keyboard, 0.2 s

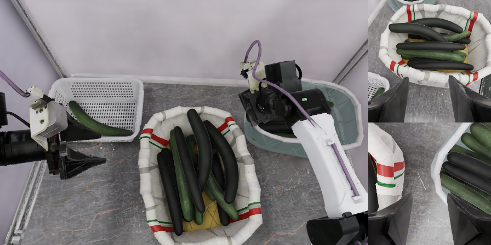R 219 649 396, -16 81 56, 89 -12 43, 48. L -170 474 208, 90 32 29, 32 -2 -95, 53. Camera 888, 1 87 49, 100 -1 0

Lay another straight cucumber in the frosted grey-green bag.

R> a18 f1 s10 k2 j2
